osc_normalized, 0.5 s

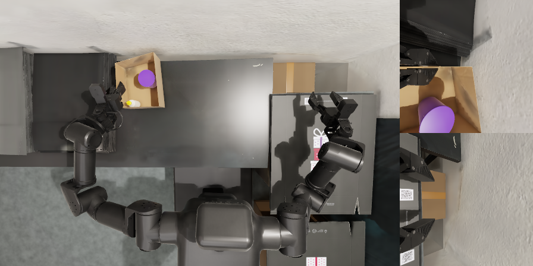R 477 -479 128, 71 0 -71, 1 -100 0, 81. L 520 454 111, 62 6 -79, 9 -100 0, 4. Camera 374 39 1149, -8 3 -100, 0 -100 -3

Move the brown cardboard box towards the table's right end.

[0.000, 0.000, 0.000, 0.000, 0.000, 0.000, -0.48, -0.002, -0.002, 0.084, 0.000, 0.004, -0.001, 1.00]
